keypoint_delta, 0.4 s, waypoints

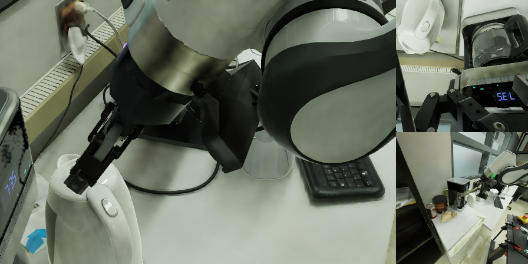R -113 400 485, -53 84 15, -27 0 -96, 75. Camera 711, 0 60 80, 100 0 0

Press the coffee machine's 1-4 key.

R527502496507503510503503486
